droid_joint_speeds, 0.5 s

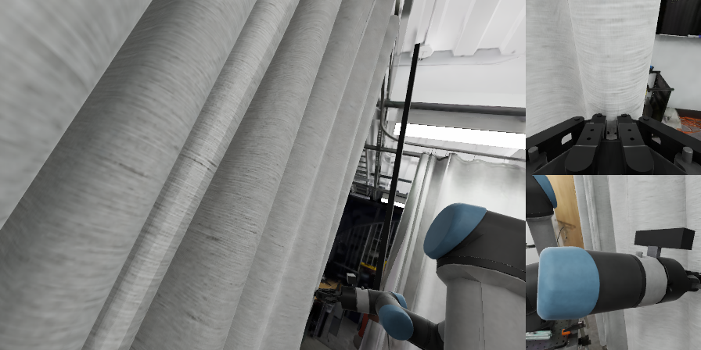R joints -249 -72 106 -133 -20 -82, 547 -400 318, 90 29 -33, 31 -95 3, 5. Camera 231 460 473, 66 -72 21, -73 -55 40

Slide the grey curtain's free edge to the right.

[0.18, -0.32, 0.55, -0.67, -0.06, 0.48, 1.00]
